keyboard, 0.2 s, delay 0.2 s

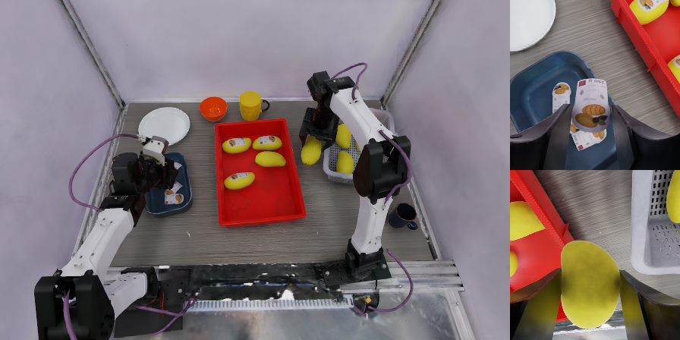R 194 759 566, 1 98 18, 96 5 -29, 54. L -265 755 471, 28 44 85, 94 3 -33, 41. Camera 923, 0 85 52, 100 0 0

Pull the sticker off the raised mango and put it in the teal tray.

R> d55 w9 q4 l1 x40 L> a7 f31 w2 k1 q1 x41
